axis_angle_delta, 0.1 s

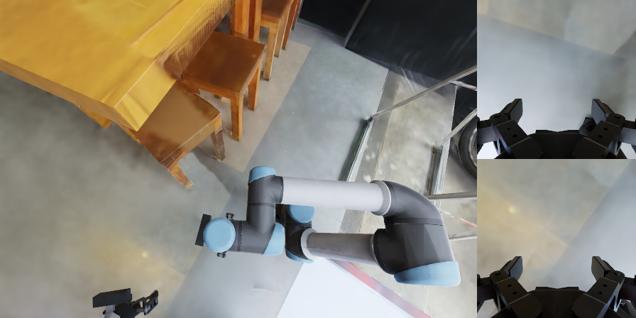R -389 -239 293, -5 22 -97, 80 60 9, 85. L -228 67 304, 2 2 -100, -28 96 1, 85. Camera -187 79 1071, -18 34 -92, 88 47 0

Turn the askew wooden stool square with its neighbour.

right position: -3.1 3.4 -0.9; rotation: 0.75 0.20 -0.63 8.7
left position: 5.3 -4.4 -0.4; rotation: 0.06 -0.04 1.00 15.7
